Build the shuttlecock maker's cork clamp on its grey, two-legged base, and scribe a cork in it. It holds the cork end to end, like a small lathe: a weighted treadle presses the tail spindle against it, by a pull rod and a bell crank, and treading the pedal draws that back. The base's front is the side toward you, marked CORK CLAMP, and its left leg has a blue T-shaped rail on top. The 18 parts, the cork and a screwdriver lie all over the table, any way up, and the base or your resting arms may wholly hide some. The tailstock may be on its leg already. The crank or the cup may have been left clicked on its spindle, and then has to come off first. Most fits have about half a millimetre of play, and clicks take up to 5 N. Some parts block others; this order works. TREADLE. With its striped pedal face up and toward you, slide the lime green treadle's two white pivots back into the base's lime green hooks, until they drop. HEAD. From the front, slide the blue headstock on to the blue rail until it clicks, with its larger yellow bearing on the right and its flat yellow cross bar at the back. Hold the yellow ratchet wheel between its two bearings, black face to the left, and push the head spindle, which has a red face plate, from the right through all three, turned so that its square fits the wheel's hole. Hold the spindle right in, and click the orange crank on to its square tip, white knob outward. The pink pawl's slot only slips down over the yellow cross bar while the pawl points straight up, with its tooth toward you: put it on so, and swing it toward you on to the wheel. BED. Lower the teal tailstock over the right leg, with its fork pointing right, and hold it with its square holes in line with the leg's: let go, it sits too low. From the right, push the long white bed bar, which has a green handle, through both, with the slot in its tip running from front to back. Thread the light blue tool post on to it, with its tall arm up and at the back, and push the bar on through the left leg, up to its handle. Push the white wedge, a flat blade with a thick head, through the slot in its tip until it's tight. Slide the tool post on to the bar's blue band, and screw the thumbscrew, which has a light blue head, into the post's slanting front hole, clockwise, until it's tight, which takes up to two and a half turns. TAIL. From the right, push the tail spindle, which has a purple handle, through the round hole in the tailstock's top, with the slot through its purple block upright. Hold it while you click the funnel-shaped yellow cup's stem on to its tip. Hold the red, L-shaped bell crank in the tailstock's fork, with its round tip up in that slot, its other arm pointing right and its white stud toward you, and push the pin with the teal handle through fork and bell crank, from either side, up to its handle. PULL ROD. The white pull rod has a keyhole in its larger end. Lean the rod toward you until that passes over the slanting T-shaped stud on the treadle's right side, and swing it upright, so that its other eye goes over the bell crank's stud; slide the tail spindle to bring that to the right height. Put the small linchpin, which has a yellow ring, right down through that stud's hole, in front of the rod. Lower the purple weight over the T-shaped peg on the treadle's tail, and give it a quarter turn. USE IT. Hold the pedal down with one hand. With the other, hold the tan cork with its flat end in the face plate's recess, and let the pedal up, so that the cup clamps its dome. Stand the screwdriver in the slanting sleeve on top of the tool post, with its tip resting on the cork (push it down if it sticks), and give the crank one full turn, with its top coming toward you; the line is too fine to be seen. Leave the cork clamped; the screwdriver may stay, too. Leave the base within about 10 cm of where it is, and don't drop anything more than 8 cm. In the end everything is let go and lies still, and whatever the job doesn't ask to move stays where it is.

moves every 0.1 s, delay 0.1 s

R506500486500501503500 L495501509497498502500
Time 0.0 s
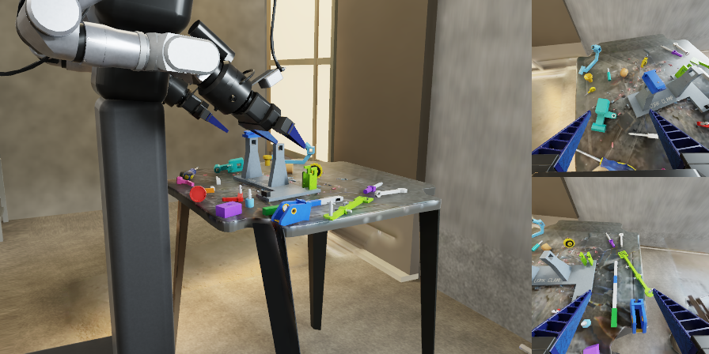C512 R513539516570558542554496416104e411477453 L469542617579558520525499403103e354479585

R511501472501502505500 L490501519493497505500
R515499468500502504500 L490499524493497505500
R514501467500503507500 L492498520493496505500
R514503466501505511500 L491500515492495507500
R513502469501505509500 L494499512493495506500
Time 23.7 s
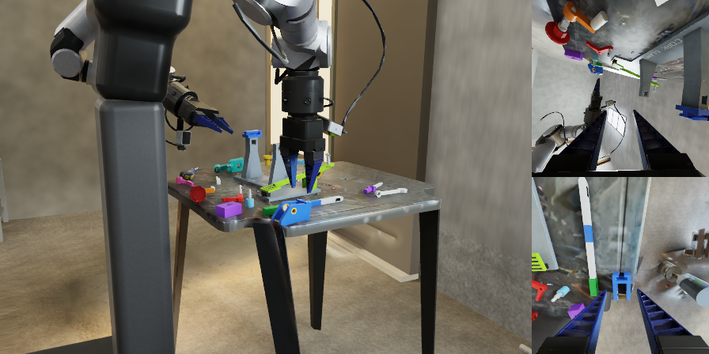C512 R518562505505600504557500418052e502462449 L473540576571544445554516583048e363489598

L494504498501500499500
L495504498501500499500
L495503498
L495503498500500499500e497497502
L495503498501501499500e497497503
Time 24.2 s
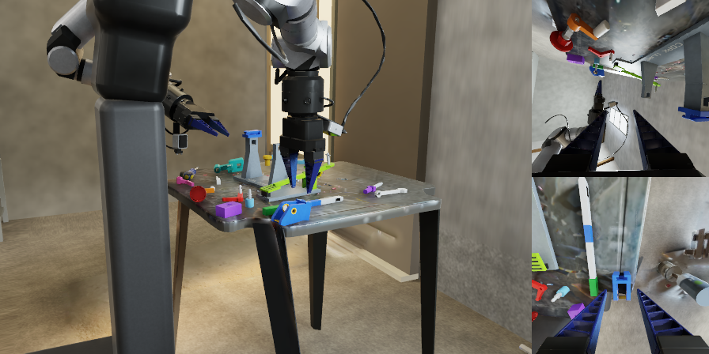C512 R518562505505600504557500418052e502462449 L470542575572543446555512583048e361488596

L496503499
L498501499
hold
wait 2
R500507500
R500514501499500500500
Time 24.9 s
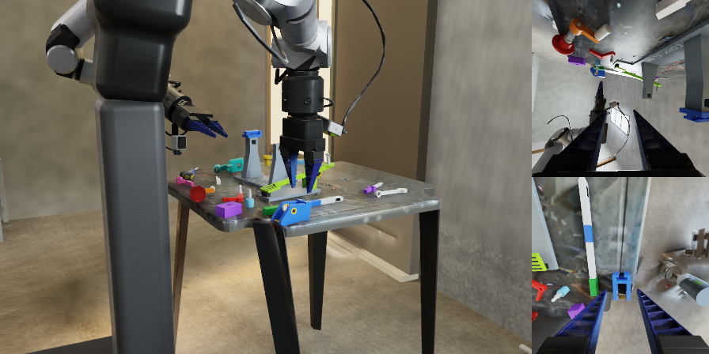C512 R518563505505600504557500418052e502463449 L469542575572544446556511582048e361487596

R500517500
R500514500
R500511500
R500509501
R500508500
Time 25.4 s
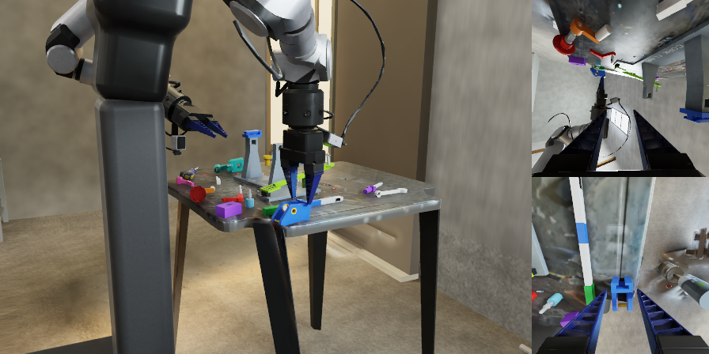C512 R518569505505600503557500418052e501466452 L469542575572544445556511582048e361487597

R500507500
R500507500
R500504500
R500504500
R500505500
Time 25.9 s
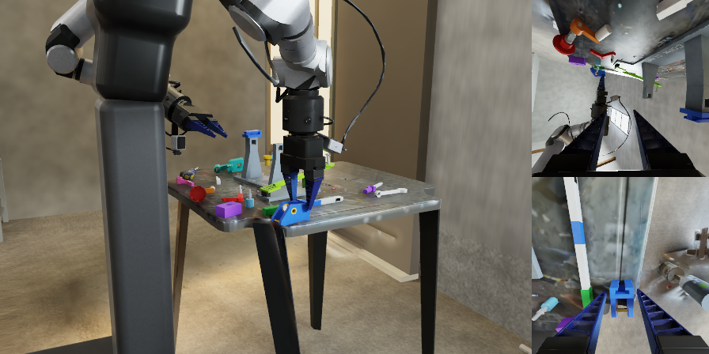C512 R518572505505600503557500418052e501468452 L469542575572544445556511582048e361487597

R500505500
R500502500
hold
R500500500500500499460
R500500500500500499460
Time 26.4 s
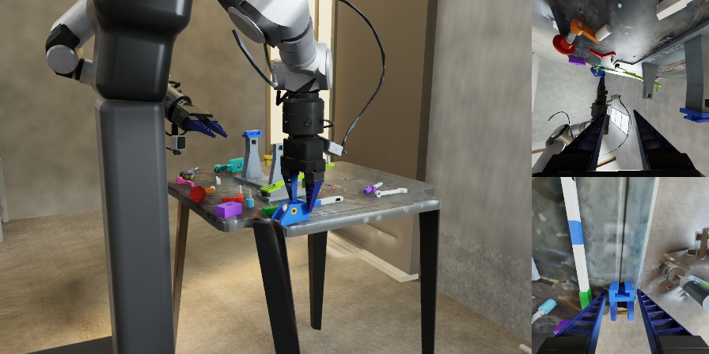C512 R519573505505600503557499418046e501469453 L469542575572544445556511582048e361487597

R499500501500500500461
R499500500500500500465
R500500500500500500465
R500500500500500500465
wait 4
R500488500 L503499490
R500477500 L506497479
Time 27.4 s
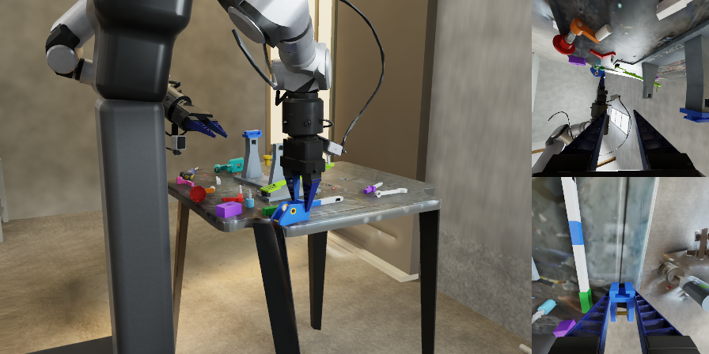C512 R518573505505600502557499418036e501469453 L469542574572544446556511582048e361487596

R501470504500504501490 L510496470
R500470507501508502490 L512496467
R501478507501506501490 L509496475
R497483510500509501490 L512500477e505505499
R492484514500514503490 L517505474e510509500
